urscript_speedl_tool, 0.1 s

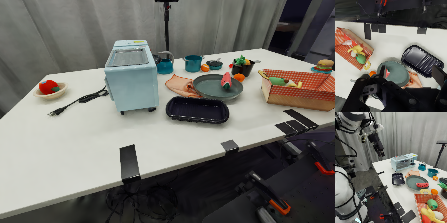R 228 -13 286, 19 95 23, -92 26 -30, 88. Camera 375, -2 62 78, 100 3 0

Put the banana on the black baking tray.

speedl(in_tool([-0.132, -0.048, 0.089, -0.14, 0.16, 0.13]), a=5)
rq_move(0)
